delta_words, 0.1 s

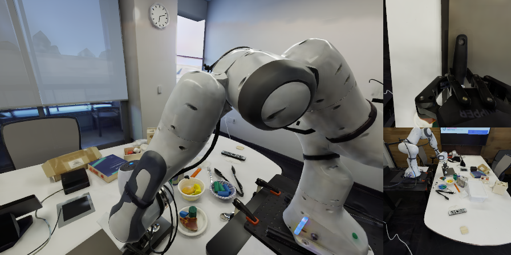R -173 610 400, -1 100 0, -81 -1 59, 35. Camera 657, 1 34 94, 100 -4 0

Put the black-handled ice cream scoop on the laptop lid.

R left 7 down 13 cw 1 tipright 1 close 35
